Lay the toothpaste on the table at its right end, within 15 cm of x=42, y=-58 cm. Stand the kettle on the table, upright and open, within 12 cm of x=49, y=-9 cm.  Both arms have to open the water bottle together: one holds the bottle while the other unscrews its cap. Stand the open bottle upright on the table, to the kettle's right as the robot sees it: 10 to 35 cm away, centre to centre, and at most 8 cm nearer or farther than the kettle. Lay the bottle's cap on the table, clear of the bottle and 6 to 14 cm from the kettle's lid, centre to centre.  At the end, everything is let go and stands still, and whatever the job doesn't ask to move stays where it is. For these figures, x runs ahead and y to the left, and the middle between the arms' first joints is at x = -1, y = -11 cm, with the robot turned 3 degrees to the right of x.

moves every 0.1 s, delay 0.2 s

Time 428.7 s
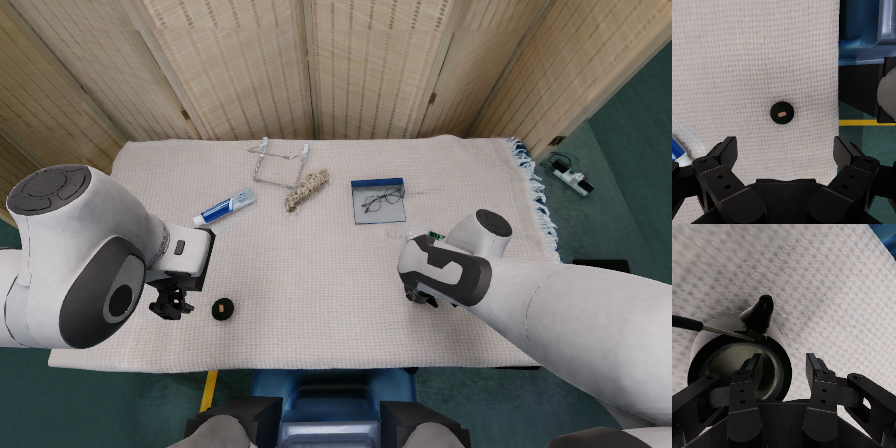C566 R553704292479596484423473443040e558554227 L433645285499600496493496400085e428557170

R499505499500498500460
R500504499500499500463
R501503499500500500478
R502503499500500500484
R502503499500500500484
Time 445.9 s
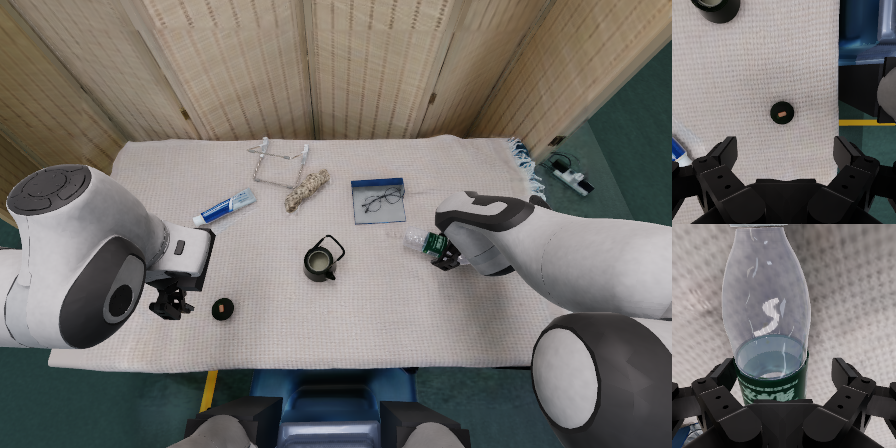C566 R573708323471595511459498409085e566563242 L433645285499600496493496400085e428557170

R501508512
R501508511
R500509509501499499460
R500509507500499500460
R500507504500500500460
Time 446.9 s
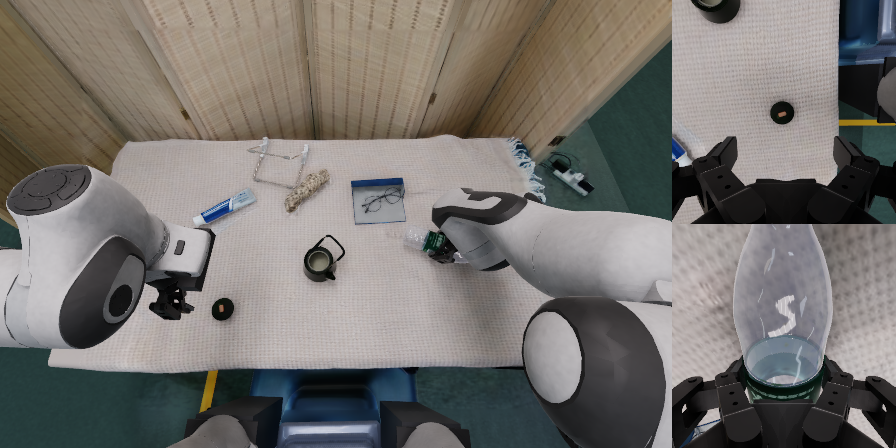C566 R573710327471595513460500408059e567565246 L433645285499600496493496400085e428557170

R501502498
R501502498
R501502498
R501492498
R501483498
R501467498
R501451497
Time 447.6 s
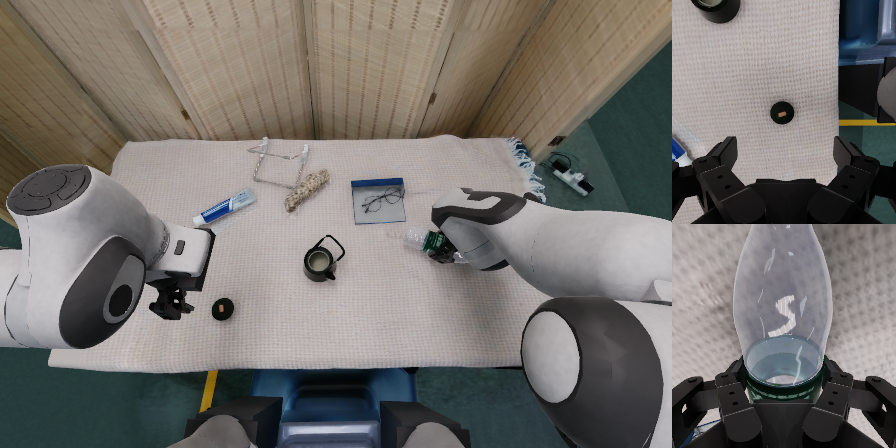C566 R573710327471595513460500408059e567565246 L433645285499600496493496400085e428557170

R499440497
R496434496
R495446494
R495462491
R496477488
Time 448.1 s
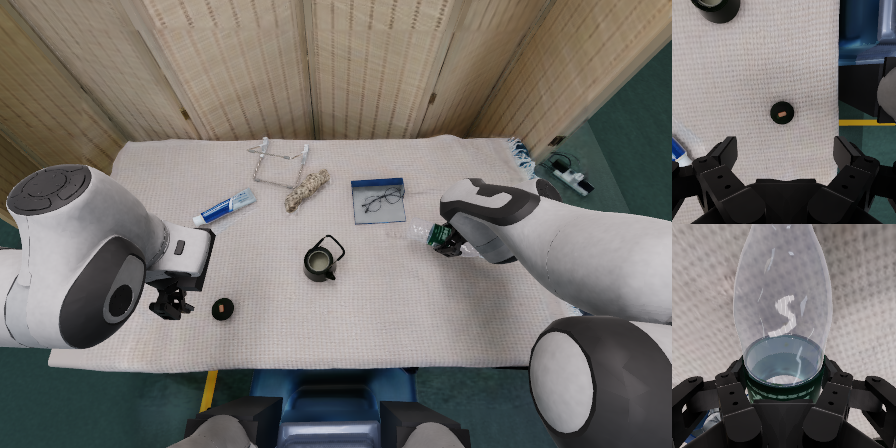C566 R575700329471595512460500408059e565562241 L433645285499600496493496400085e428557170

R496486486
R497489488
R498489493
R499490498
R499492500
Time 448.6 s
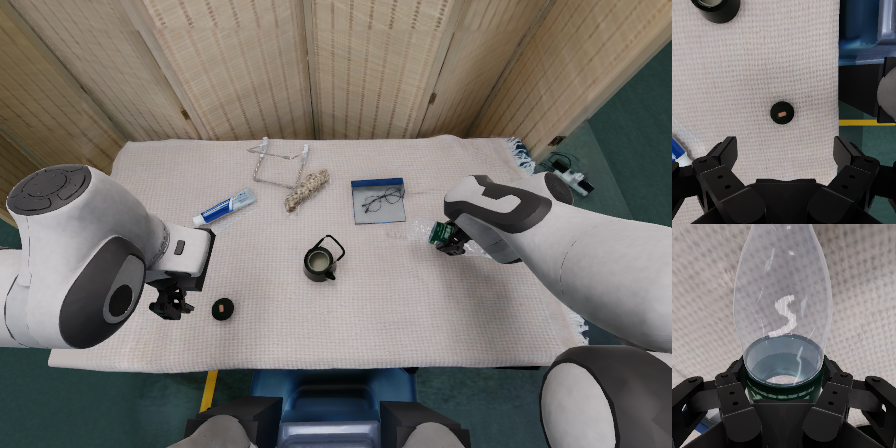C566 R574694327471595511460499408059e564559236 L433645285499600496493496400085e428557170

R500497502
hold
R500503502
R500503502
R500503502
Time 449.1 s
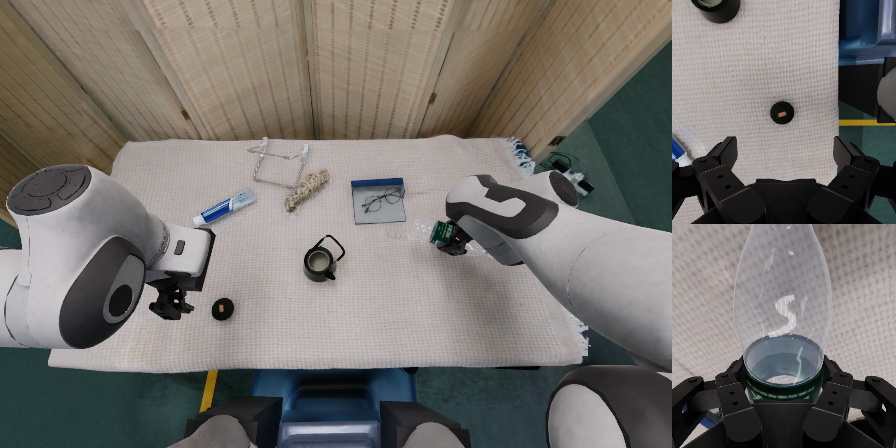C566 R574691326471595512460500408059e563557233 L433645285499600496493496400085e428557170

R500503502
R500503502
R500503502
R500503502
R500503502
R501502502
R501501503
R501500503
R501500504
R501499503
R501500502
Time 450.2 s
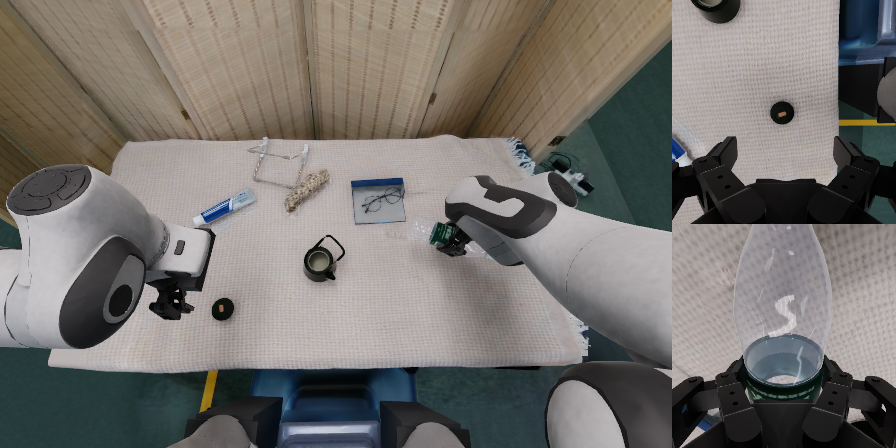C566 R574692326471595512460499408059e563557233 L433645285499600496493496400085e428557170

hold
hold
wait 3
R497495499495506500490
R494490498489511501490
R490486498484516502490
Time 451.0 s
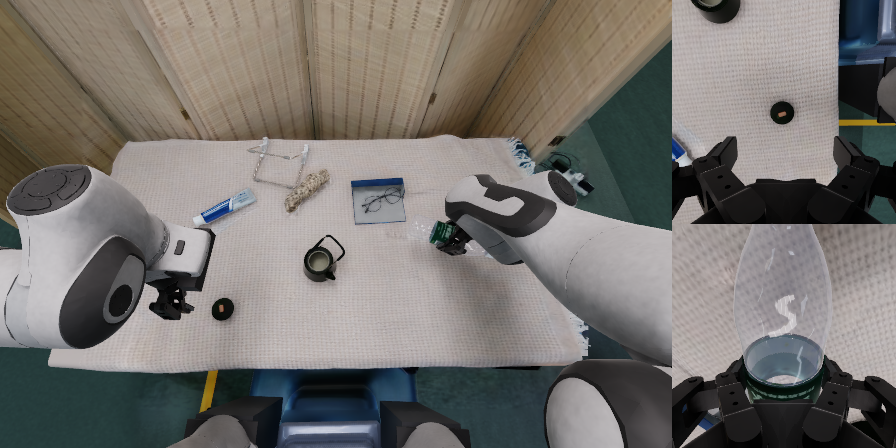C566 R574692326471595512459499409059e563558234 L433645285499600496493496400085e428557170

R488482498482518503490
R488481497481519503490
R489482496480519503490
R489484495480519503490
R488486496480519503490
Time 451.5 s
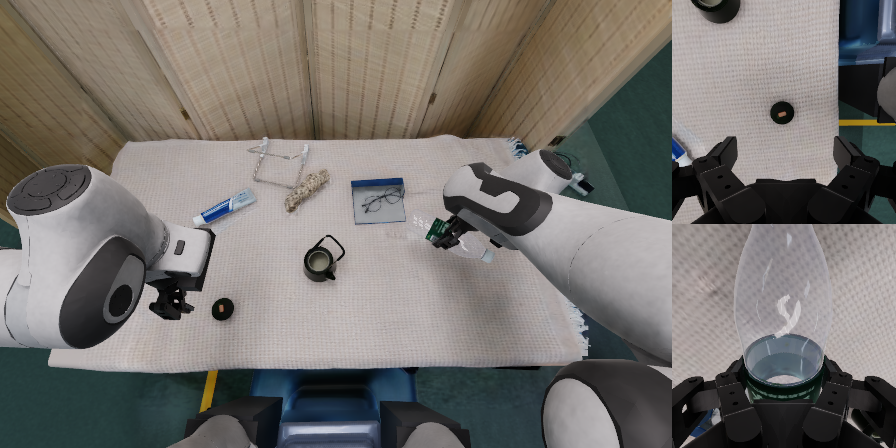C566 R570687325470596499443481420059e563558234 L433645285499600496493496400085e428557170

R488488496480519503490
R487489496479518503490
R486490496479518503490
R485491497479518502490
R484491497479519502490
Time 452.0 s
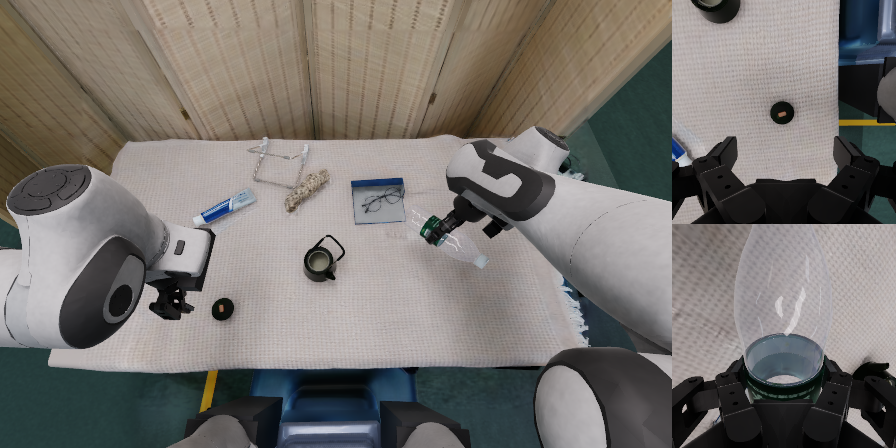C566 R565682324464592483427462444059e563559236 L433645285499600496493496400085e428557170

R483492497479519502490
R482492497480519503490
R480492497480519504490
R478492498480520505490 L510499503500498500474
R477493498480520505490 L519498506500496500474
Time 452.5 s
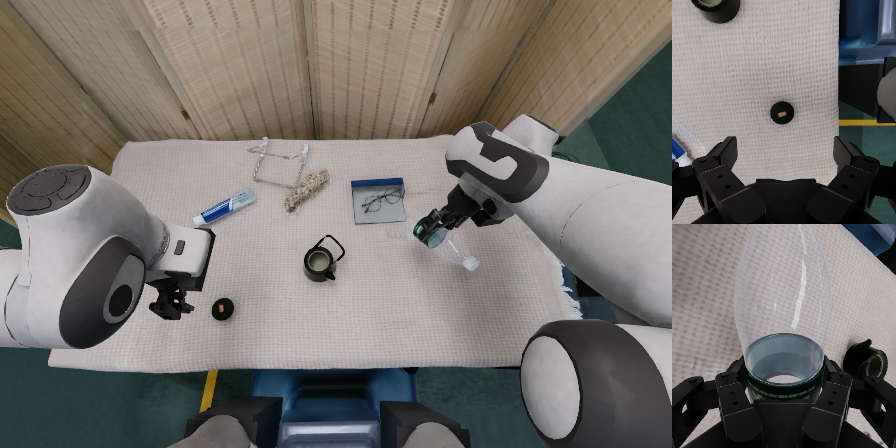C566 R560680322458586469417450474059e563562242 L433645285499600496493496400085e428557170

R477493499481520505490 L532497510500493500477
R477494499481520505490 L543495514501491499492
R476494499481520505490 L549495518500490499500
R476494499480520505490 L551496521500489499500
R476494499480520505490 L551497523499489499500
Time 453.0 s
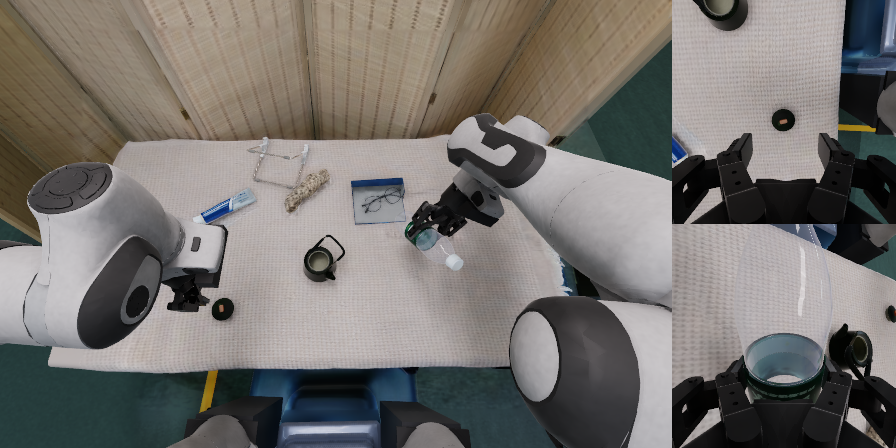C566 R553679320448576461416446508059e564565247 L441644286499600497499497400059e429556171

R476495500480520505490 L550498524499489499500
R476495500481520505490 L551498524499489499500
R477494500481520505490 L551498523499489499500
R477494499481520505490 L552497522499489498500
R477493499480521505490 L552497522499489498500
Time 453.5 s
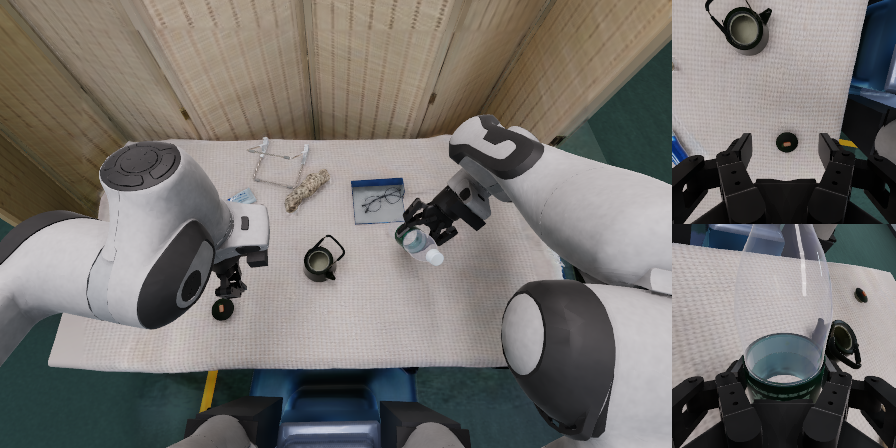C566 R546679318436564458424450541059e565569251 L457642291498600498512498401060e431554178

R477493498480521505490 L552497522499489498500
R477493497480521505490 L552497522500489498500
R477494496481521506490 L553497522500489498500
R477495495481521506490 L553498521499489498500
R477496494481521506490 L553498521499489498500
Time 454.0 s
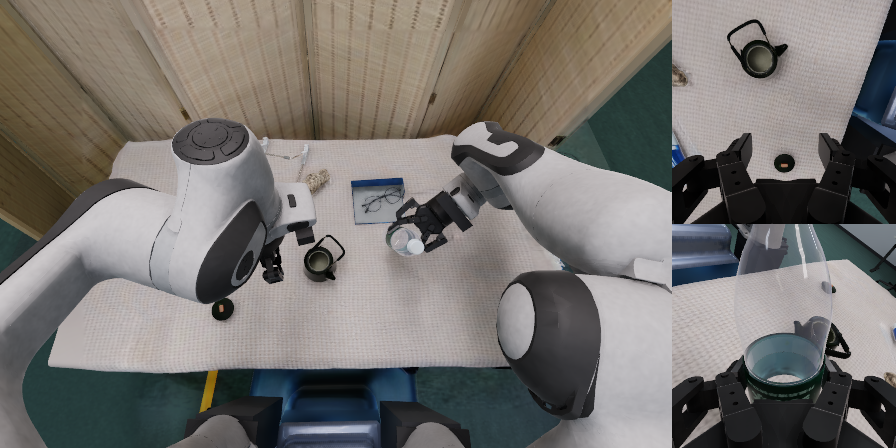C566 R539680318424552461438462569059e566571253 L473640297498600499524499403060e434551188

R478496494481521505490 L554498521499489498500
R479498495481521505490 L554498521499489498500
R479499496481521505490 L554498522499489498500
R481502497481522504490 L553499522499489499500
R482505497481522504490 L552501523499489499500
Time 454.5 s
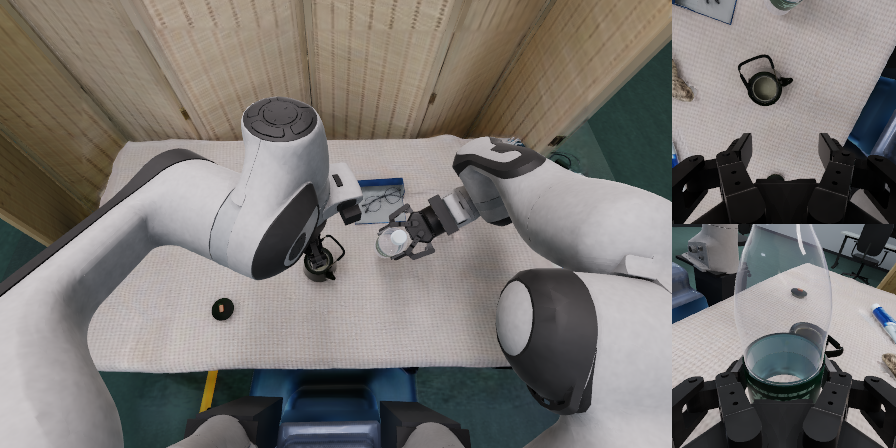C566 R531681317414540469459480589059e566572254 L490638302499600499537500407060e438550198

R485513498485518502490 L551504523500490500500
R486519498490514502490e489504506 L550506523500490500500
R490523500495509501490e488508510 L550510523500490500500
R492524502498506501490 L548512523500490500500
R494519503500504500490 L538511520500493500500
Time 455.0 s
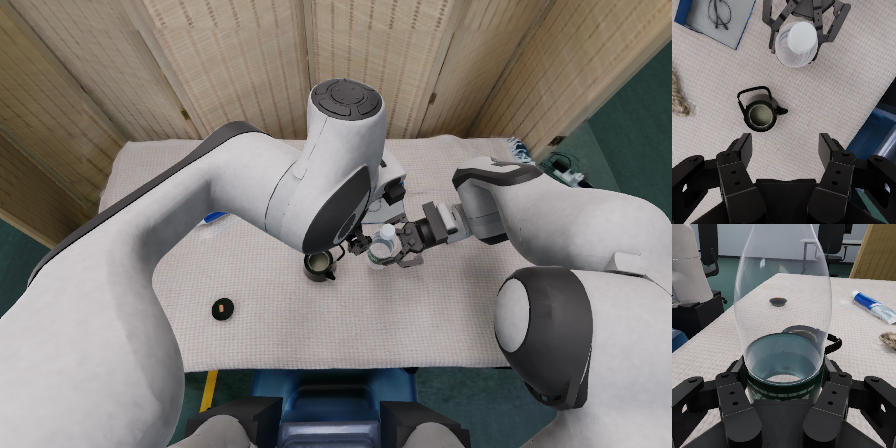C566 R526685315408532479478499597059e566572255 L507638307500600499549499413060e441550210

R496510505502504500490 L533511518500494500500
R498502506503503501490 L529511516500494500500
R499498507503503501490 L526510515501494501500
R499497507503503501490 L524509513501495500500
R499497507503503501490e488499501 L521507511501496500500
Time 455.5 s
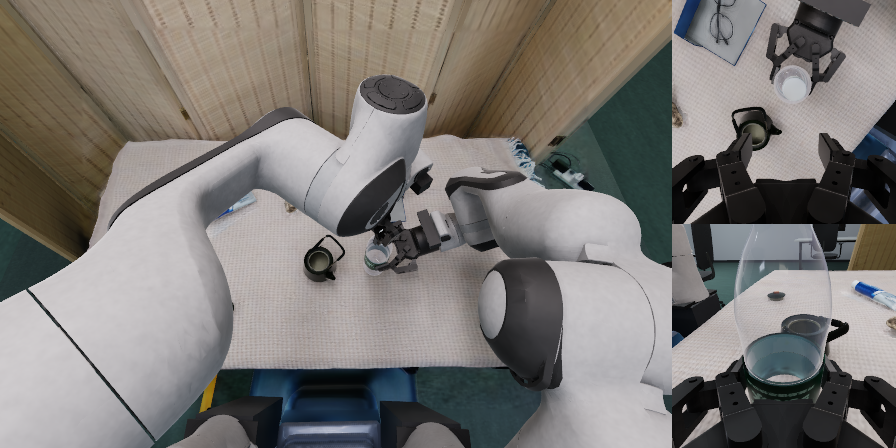C566 R525692314407532480480503598059e564575258 L518641312500600499556499417060e444552222

R499497507503503501490e487499501 L518507510501497500500
R498497504503501501490 L516506510501497500500
R497498501 L516506510
R497498499 L516506510501497500500
R499498499 L517507510501497500500
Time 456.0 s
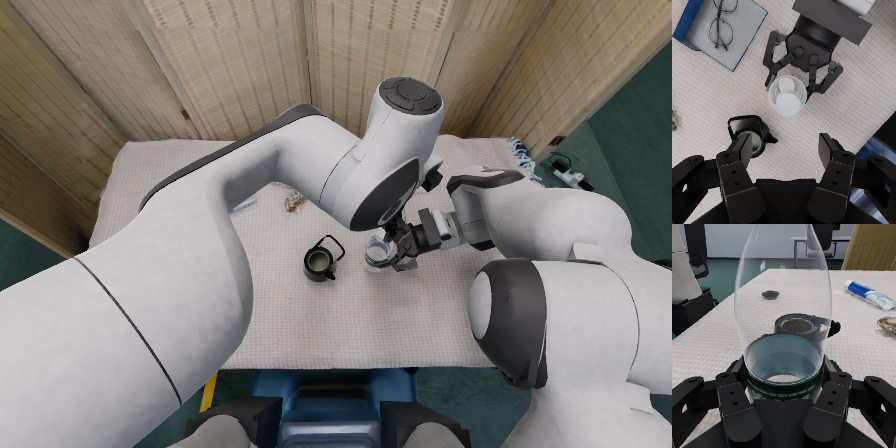C566 R525691316407533483482501598059e561575258 L523643313500600499560499420060e445554226

R501498499 L515506509
R502499499 L513505508
Re496500500 L510504508
Re495500500 L508503507
L507502506
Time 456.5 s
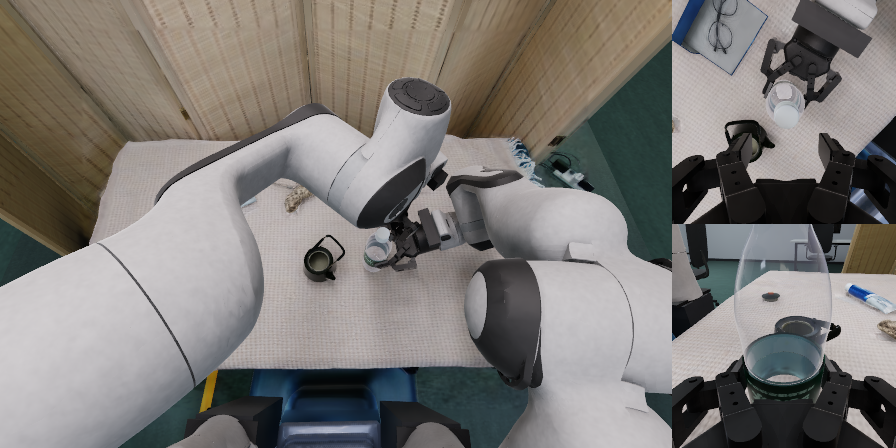C566 R525691316407532483482500598059e561575258 L526645314500600499562499421060e446555229

L505502504
L503501502
hold
hold
L498499499
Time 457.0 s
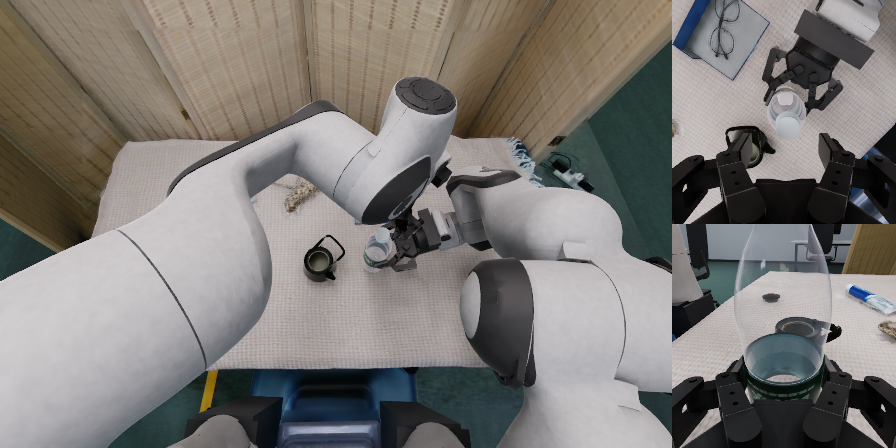C566 R525691315407531483482500598059e560576259 L528646316500600500562499422060e447556232

L498499499
L498499499
L498499499
L498499499
L498499499
L498499499
R499501500 L499509498
R500502500 L499519497
R500502500 L500531496
L501540496
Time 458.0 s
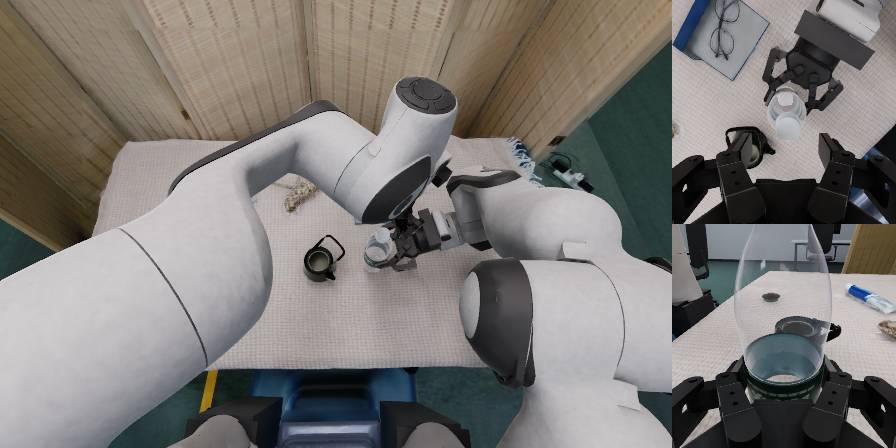C566 R525691316407531483482500598059e560576259 L528646316500600500562499422060e447556232

L502539496
L502536497
Re494500501 L502524499
Re494500501 L501514500
L500507501
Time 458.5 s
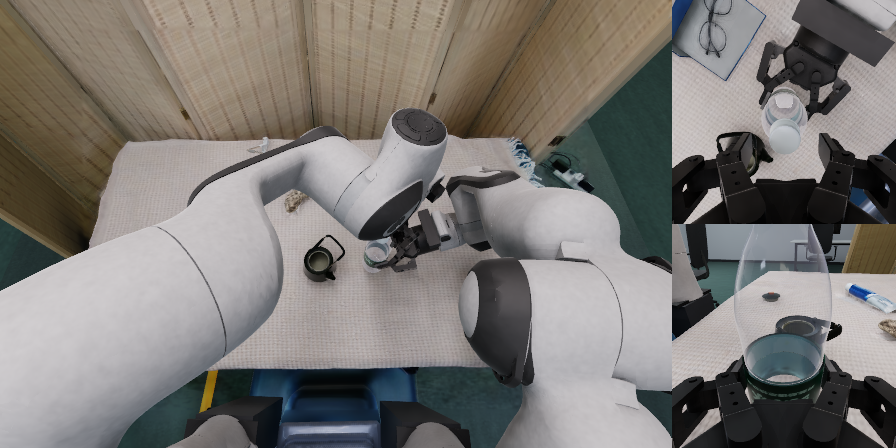C566 R525691315407531483482500598059e559576259 L528657315500600500562500421060e447557234

L500504501
L500503501
L500503501
L499503501500500500460
L499503501500500500460
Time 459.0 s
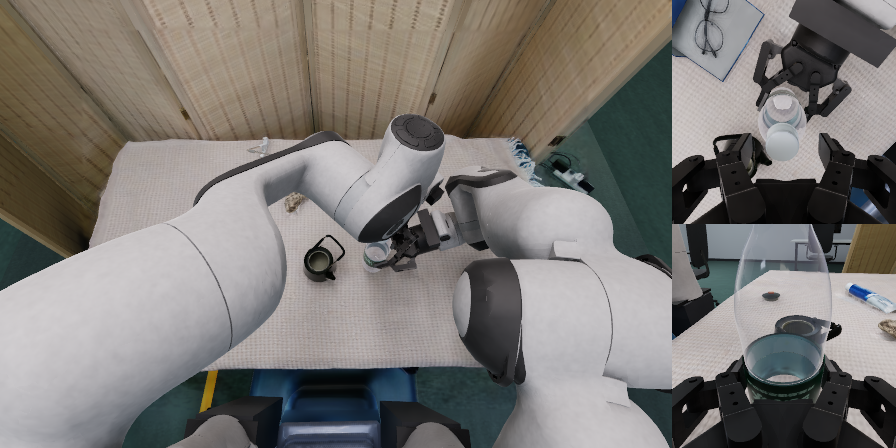C566 R525692316407532483482500598059e558576259 L528659315500600500562500421060e448557235

L499503501500500500460
L500502500500500500460
L500502500500500500472
L500501500500500500472
L500501500500500500472
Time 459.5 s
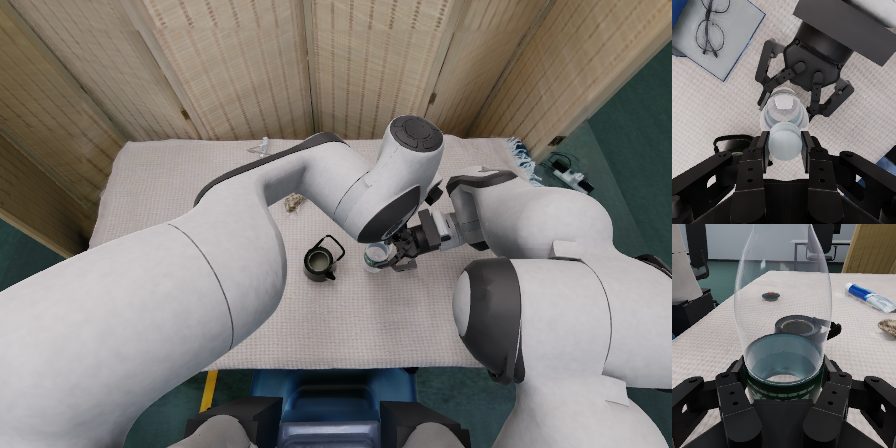C566 R525692316407531483482500598059e558576259 L528659315500600500562500422028e448557235

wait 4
L500501500500476500490
L500500500500452500490
L500500500500436500490
L500500500499449500490
L500499500499446500490
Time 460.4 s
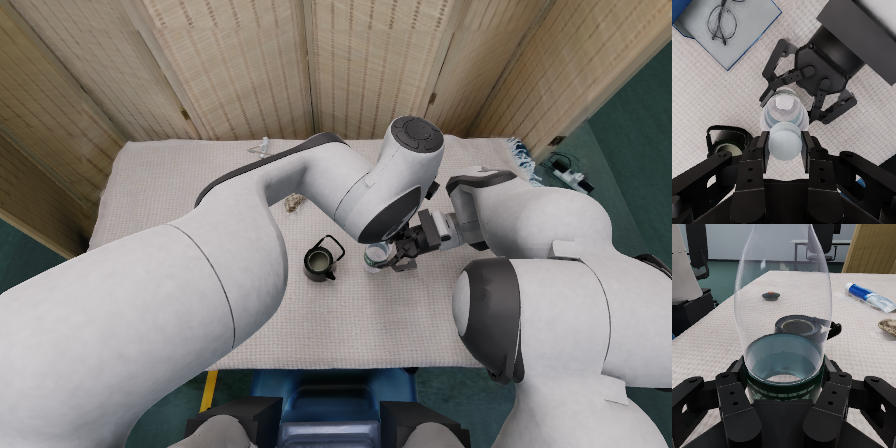C566 R525692316407531483482500598059e558576259 L528659315500600500585500448028e448557235

L499499500499439499490
Re493499500 L499498499499431499490
Re492500500 L498498499499447499490
L498498499498444499490
L498497499498438498490
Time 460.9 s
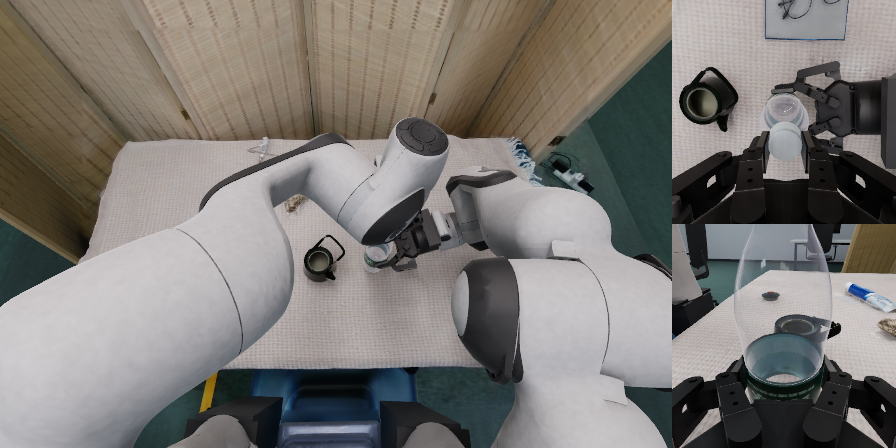C566 R525692316407532483482500598059e558576259 L529659315499600501599501514028e449557234

L498498499498427498490
L498499498498422498490
R499498499 L498497498497444498490
R499498499 L498496498497466498490
Re493501501 L497490498496484498490
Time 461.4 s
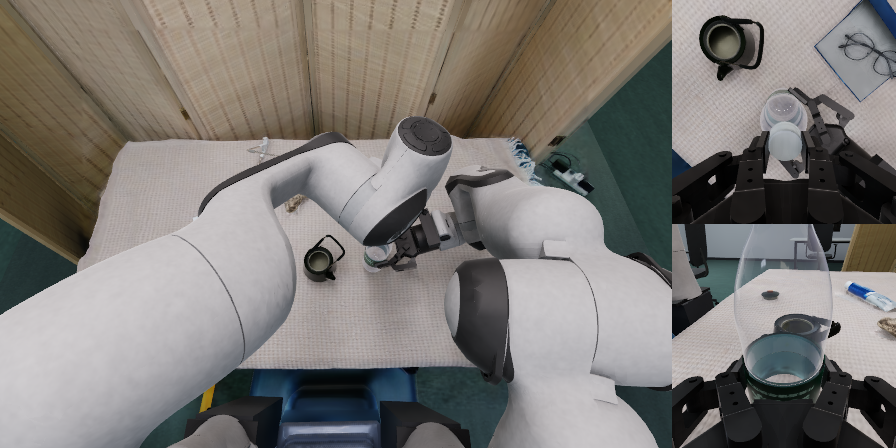C566 R525692316407532483482500598059e556577260 L529658316499600503558498581028e450557233

Re492501501 L497484498497492499490
L497482498497496499490
L498481498497497499490
R503503500 L498480498497498499490
R503504500 L499478498497499498490
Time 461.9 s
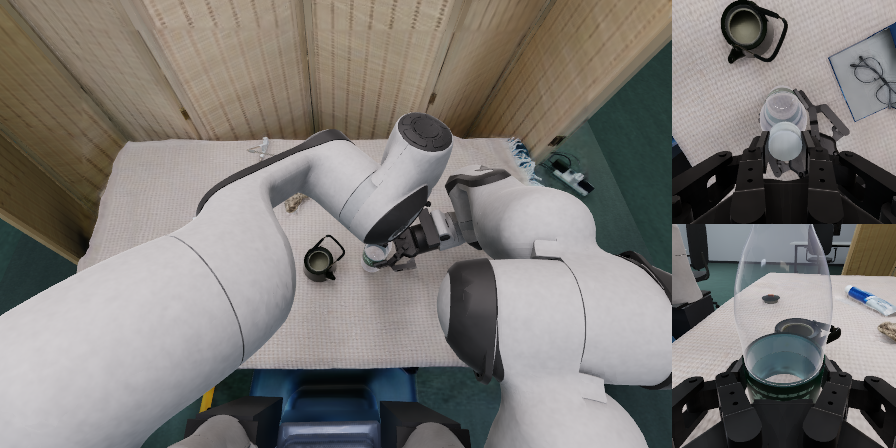C566 R524691316406531482482500598059e554577260 L529657316499600502540499592028e450557232

R503504500 L499477498498499498490
R503504500 L498476498
R502504500 L498477498
R501504499e493502501 L497479498
R501504499e493502501 L497482498
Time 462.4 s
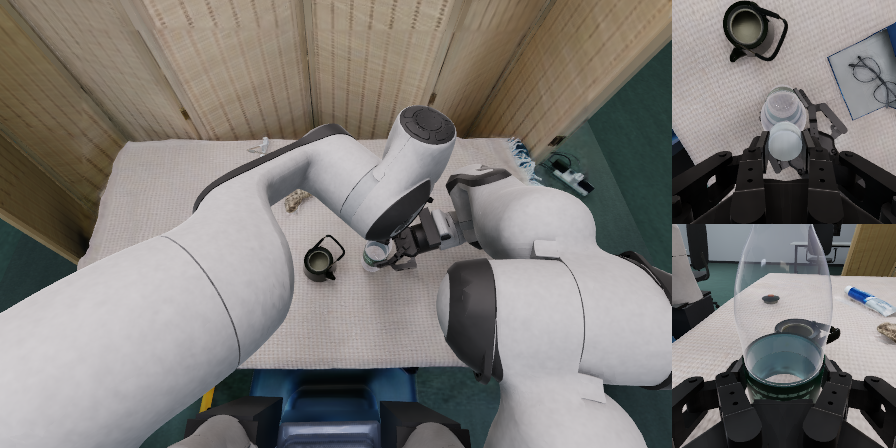C566 R524690316406531483482500598059e554577260 L529654316499600502539499592028e450556232

R500503500 L497485497
R498501501 L497487495497500499490
R497499501 L498487494497500499490
R498499501 L499488494
L499491496
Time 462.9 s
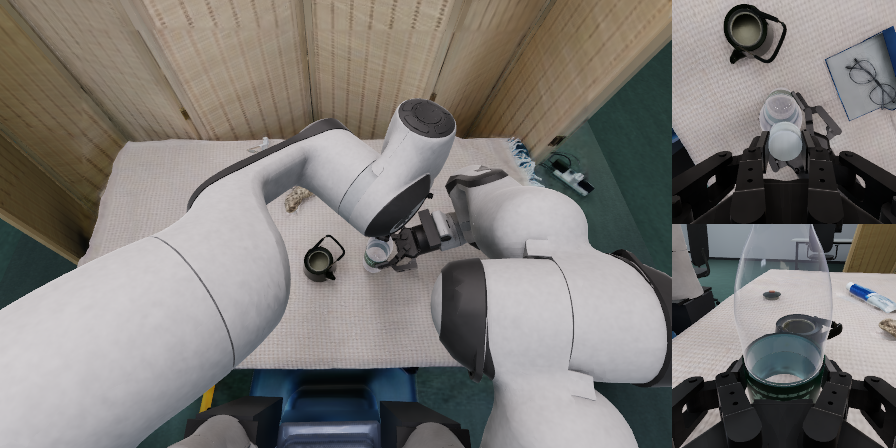C566 R525692315407532482481499598059e553577260 L529652316499600502538499592028e449556231

L499495498
hold
L499503500
L500504501
L500504500
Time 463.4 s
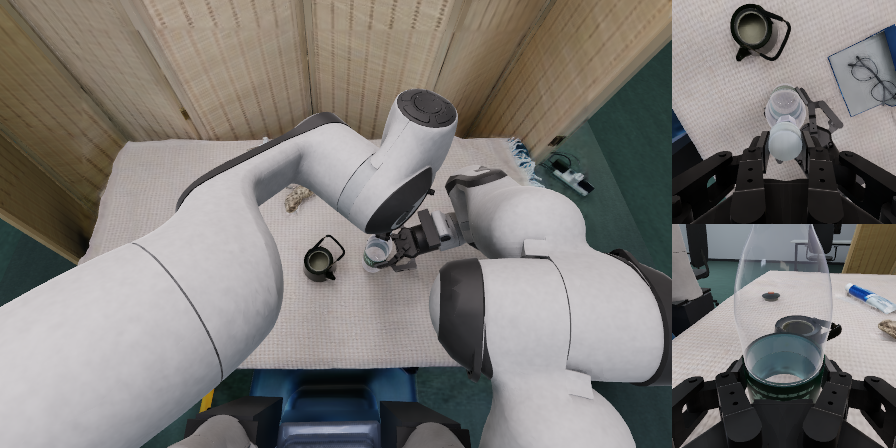C566 R525692316407531483482499598059e552578260 L529648315500600500539500592028e449555230

L500504500
L500503500
L500503501
L501502501
L501502501
L501501502
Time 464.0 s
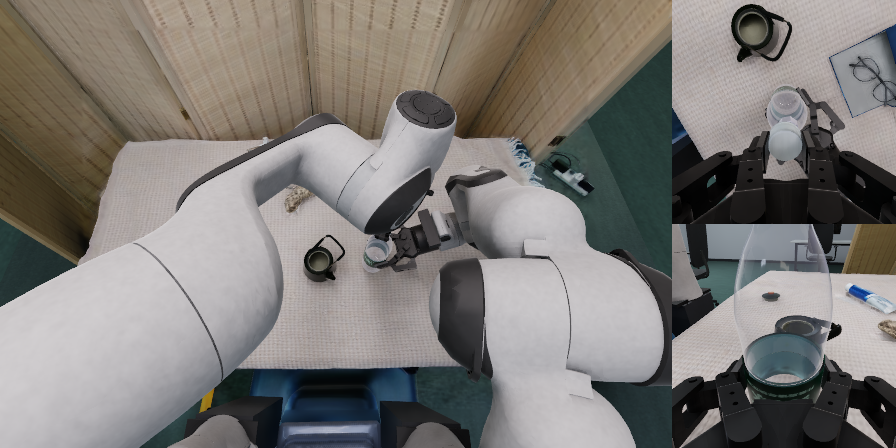C566 R525692316407531483482500598059e552578260 L528649315500600500539500592028e449555230

L501501502
L501500502
L502500501
L502500501
L502500501
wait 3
R500499500500500500526 L491498499500504500490
R500499500500500500526 L481497498500507500490
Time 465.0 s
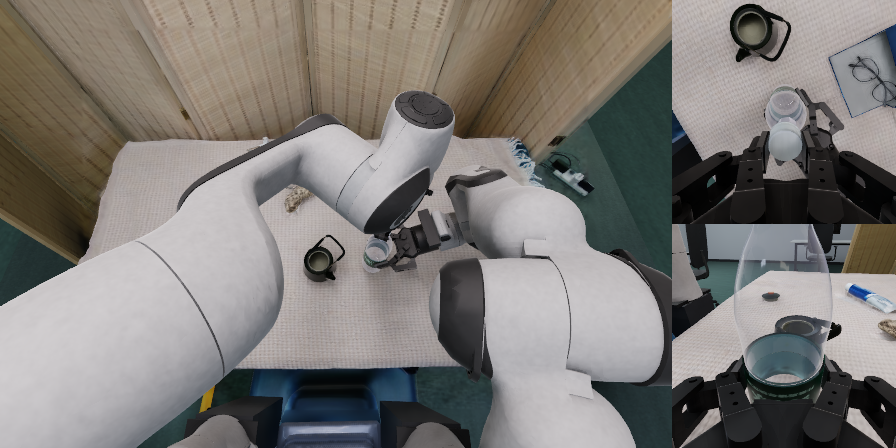C566 R525692316407531483482500598059e552578260 L528649315500600500539500592028e449555230

R500499500500500500526 L467496497500511500490
R500499500500500500519 L455494495500513501490
R500499500500500500506 L448494492501515501490
L444493490501515500490
R510496502 L444496488502516500490
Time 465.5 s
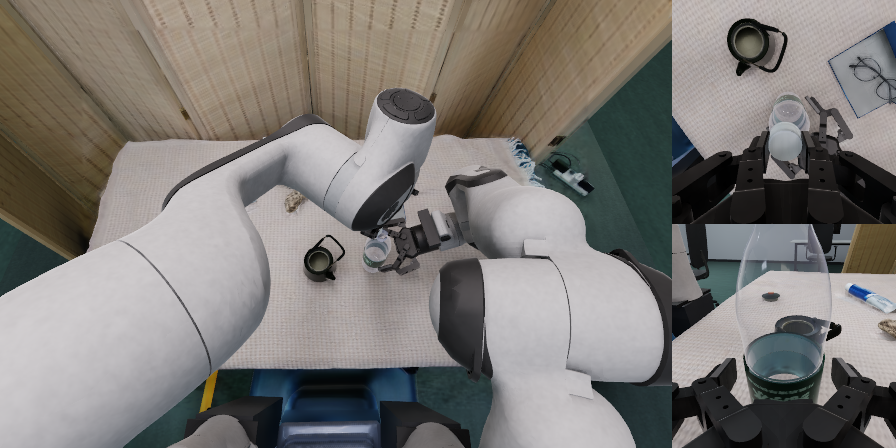C566 R525692316407531483482500598084e552577260 L522650316500600498550501587028e447555229

R520493504e501501501 L444499488502516500490
R532489506e505502502 L446504487502516500490
R541487507 L447508487501516500490
R546489506 L449511488501515500490
R548491504499498498500 L450514488501515500490
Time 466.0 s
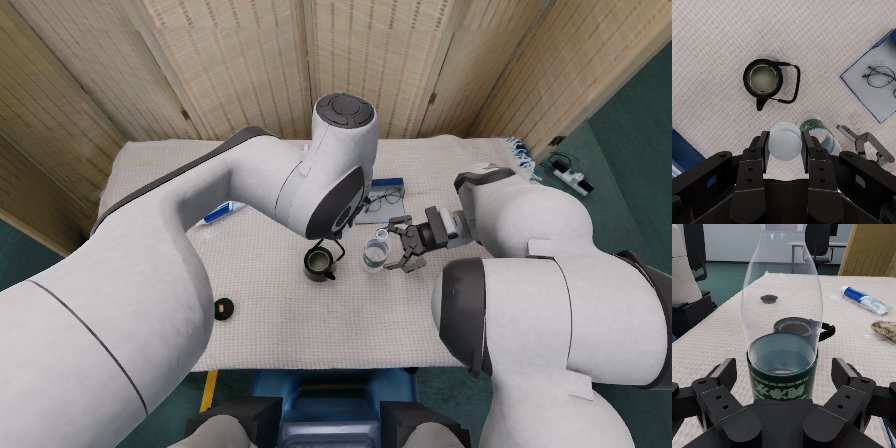C566 R530688317406531485484499599084e553577260 L504651315500600499567501574028e441551220

R550492500499499497500 L451515489501516499490
R551492497499500495500 L452516488501516499490
R550492492499501494500 L452515488501516499490
R549490487499501494500 L452515488501516500490
R546488482499501494500e509491491 L453514488501516500490
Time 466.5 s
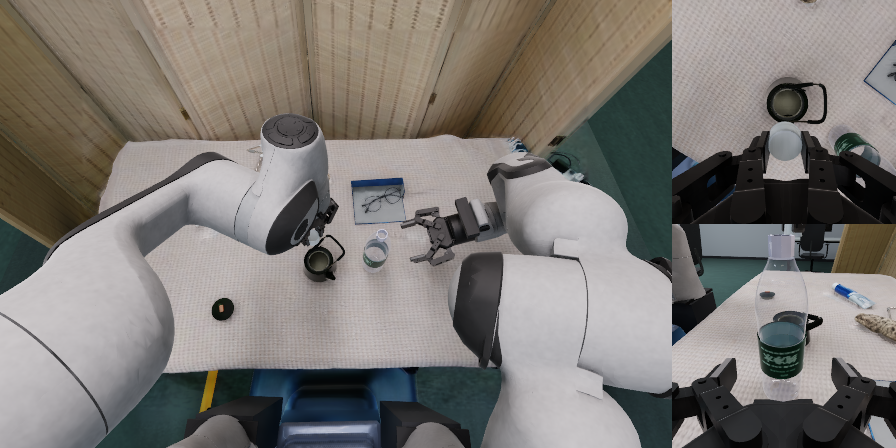C566 R546683319407534487486499599084e558577260 L487657314500600498582501558028e437550215

R545485478499502494500e508488488 L453514489502516500490
R544483476500502494500 L453515489502516500490
R541484474500502494500 L453515489502516500490
R538484472501501494500 L453516489501516500490
R537485470501502494500 L453516489501516500490
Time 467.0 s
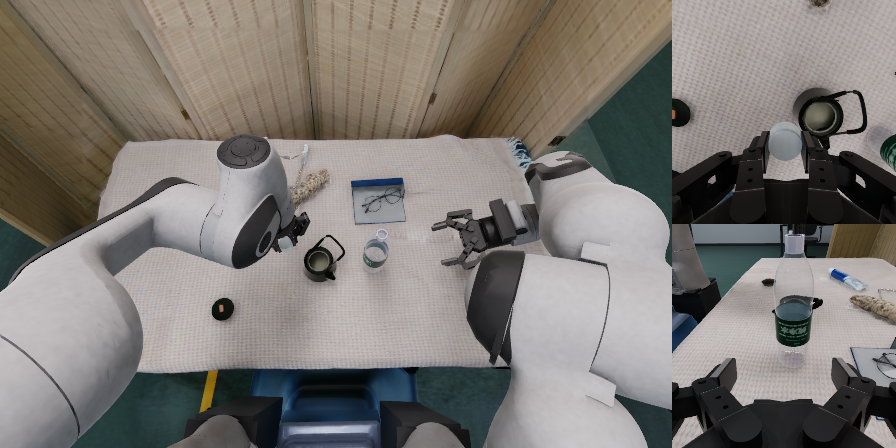C566 R565679315409541491490502600084e561575258 L471665312500600499592500539028e434550212

R538485469501502495500 L454518490502516500490
R539485469501502495500e507485482 L456520490502517501490
R540486469502502495500e507486483 L458524490502517501490
R540486469502502495500 L460526490501517502490
R539487469502502494500 L463531491501517502490
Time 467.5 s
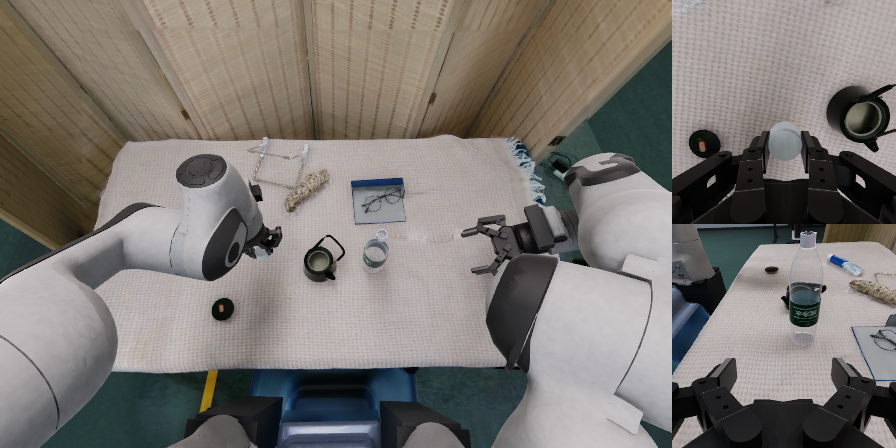C566 R580674308412548494495503600084e563571253 L455673311502600499598499519028e432550212

R537487469502502494500 L466535493501517502490
R537486470502502495500 L471541495500518502490
R538487470502502495500e508491487 L474545496500518502490
R540487470502502495500e508493490 L479548498500518502490
R541488470502501495500 L483550498499517502490
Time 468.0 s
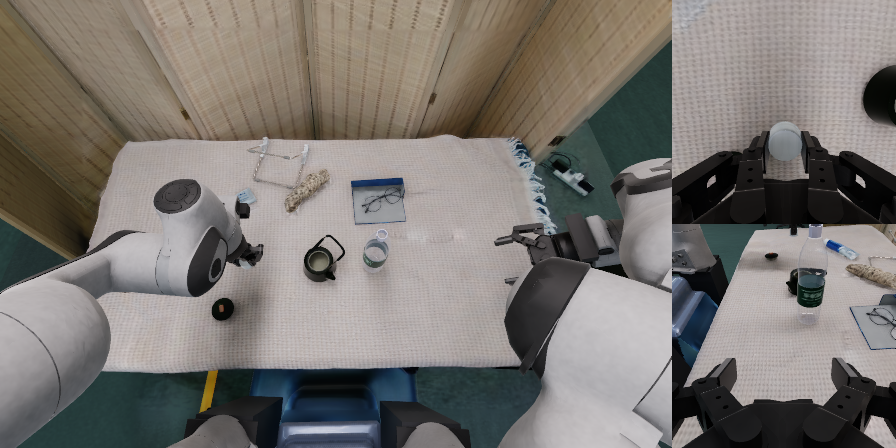C566 R596669301416555499501503600084e566568250 L444684308502600500600498497028e431550216

R541488470502500494500 L488551498499514502490
R542488472501500494500 L492551499499511502490
R543487472501500494500 L495546499499507501490
R543486472501501494500 L497541499499503501490
R544486472501501495500e513502498 L498530500
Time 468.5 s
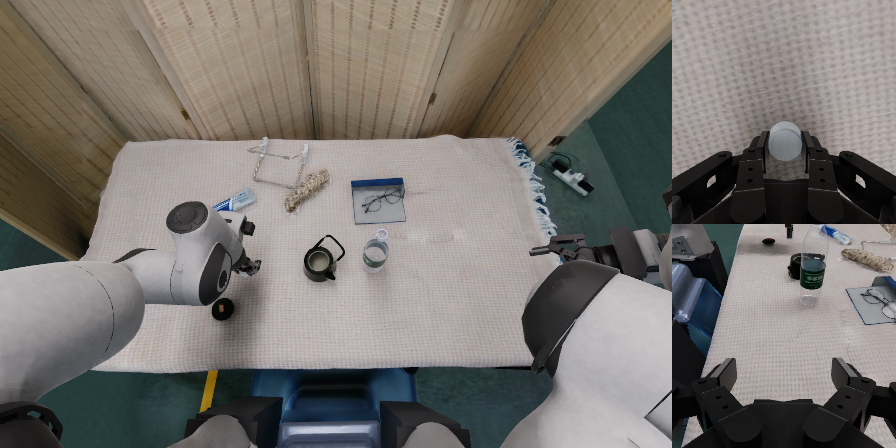C566 R611664292421561504507502600084e568567248 L439701308500600500598500479028e433553230

R542487473501500495500e513503500 L499519502
R532491477501499496500 L501510504
R529496479499498496500 L501503504
R525500481499498497500 L502500503
R523501481498498497500 L501500502
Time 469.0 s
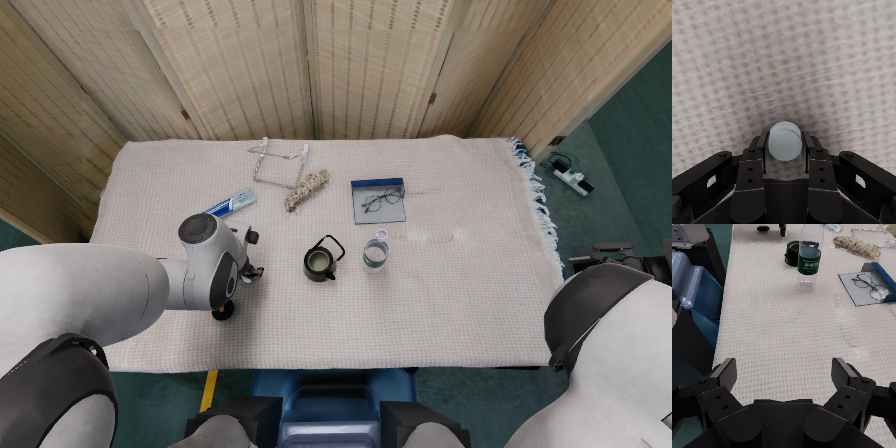C566 R625658286425566510512499599084e572566246 L438711307499600499597501477028e435557240

R522502481498497497500e508511511 L501500502
R519503482498497498500e506512513 L501500502
R517504484498497498500 L501500501
R516506486498497498500 L501501501
R515506487499497498500
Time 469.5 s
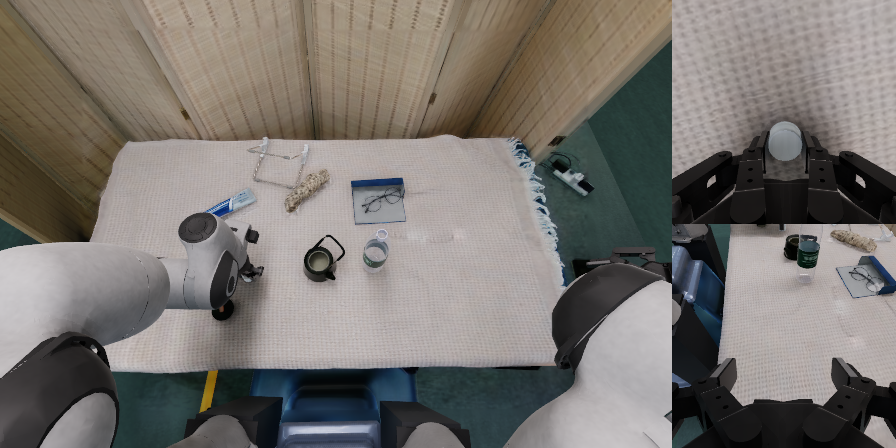C566 R630655283427568511514499599084e573567246 L438710307500600500597500477028e435557240

R515505487499497498500
R516504486
R514504487e507511511
R512505488e506511511 L501501500500500500519
R509507489 L501500500500500500519
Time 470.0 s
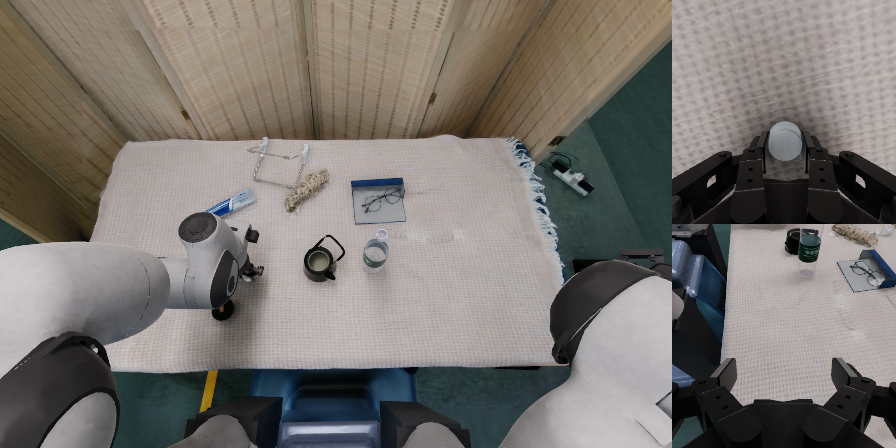C566 R634655282429569511514499599084e574568247 L438710308500600500597500477028e435557240

R508508491 L501500500500500500519
R507508492 L501500500500500500512
R507508492
R506506493
R505505495
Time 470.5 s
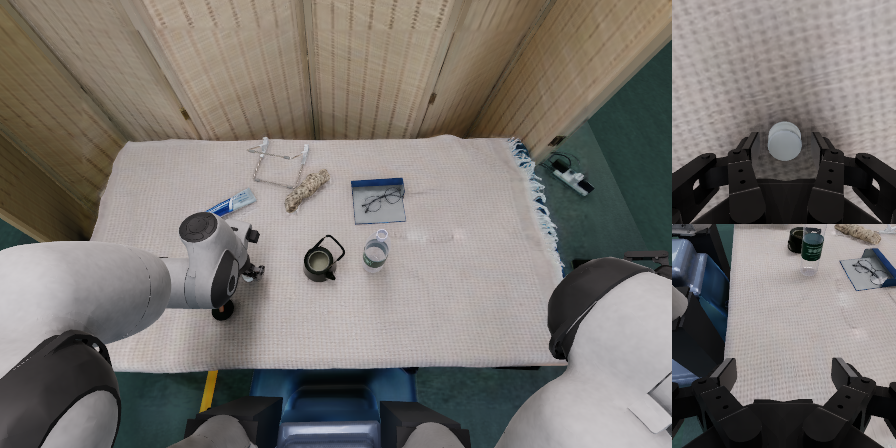C566 R635655280429570509513499599084e574569248 L438711308500600500597500477047e435557240

R502502497
hold
R499499501
R498498502
R498499501
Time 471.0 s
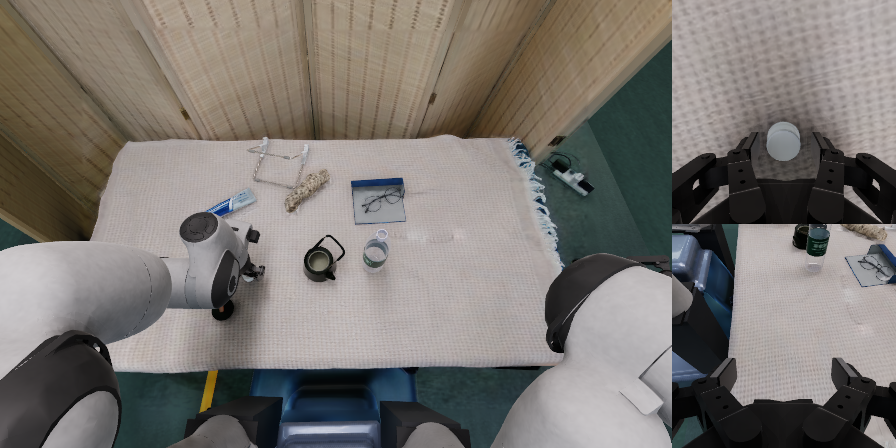C566 R637657278429570508511500599084e575571250 L438711308500600500597500477047e435557240

R498499501
R498499501
R498499501
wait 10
L499488500
R500501499 L499477500
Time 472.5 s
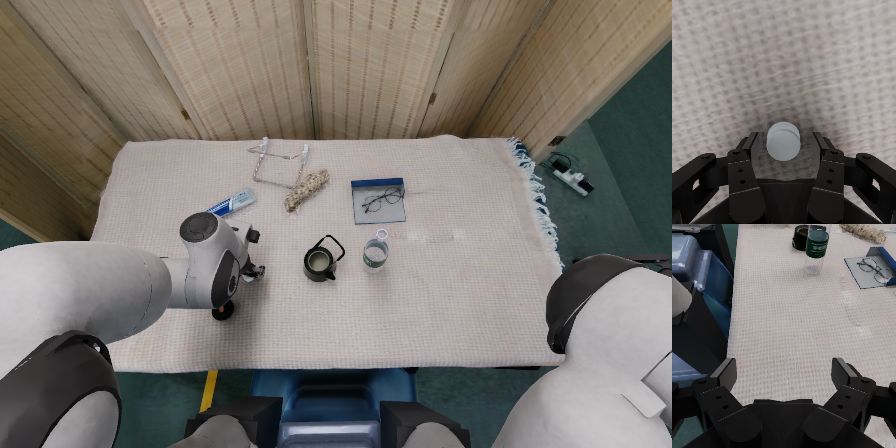C566 R636656279429570508511499599084e575571250 L438711308500600500597500477047e435557240

R500502499 L497458505500505500534
R500502499 L495441508500509500534
L490441519501515500532
L483449526501519500520
L478466532501521501508
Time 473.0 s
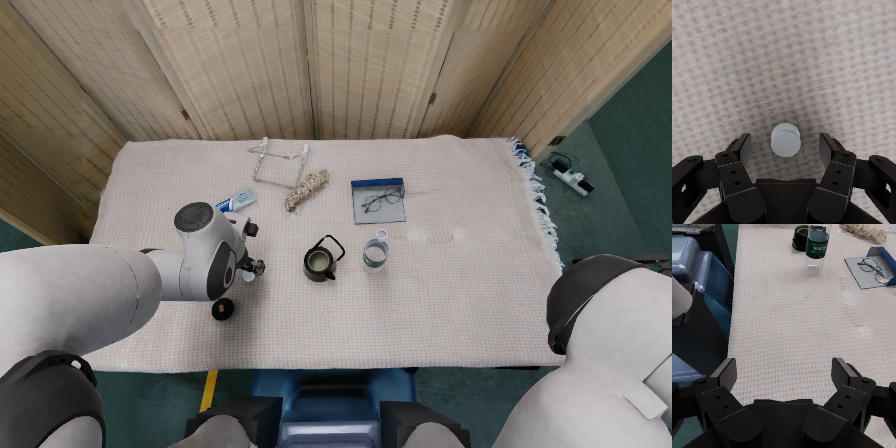C566 R636656279429569508511500599084e575570250 L438703311500600499596499473067e434556236

L474482536499521502500
L473492540499521502500
L473498543498521502500
L473501545498521502500
L474501546498521501500
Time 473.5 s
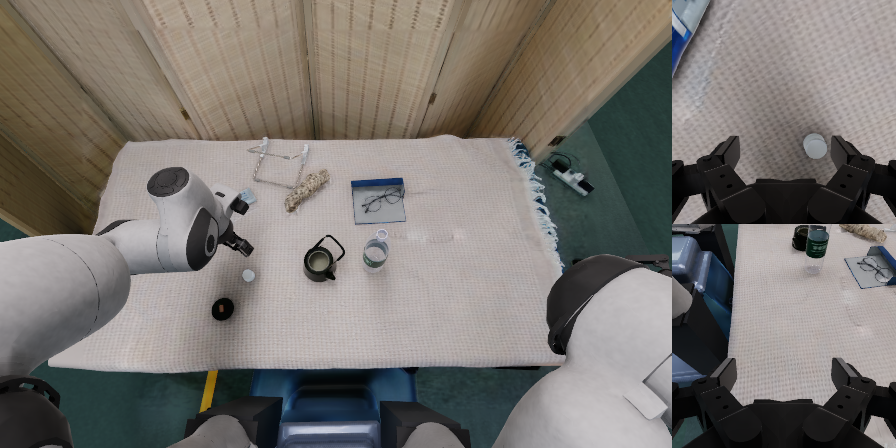C566 R636656279429570508511500599084e575570250 L432691323501600502587500451081e432554233

L475500547498521501500
L476498547498521500500
L477497547498520500500
L479496545498519500500
L485497533498514500500
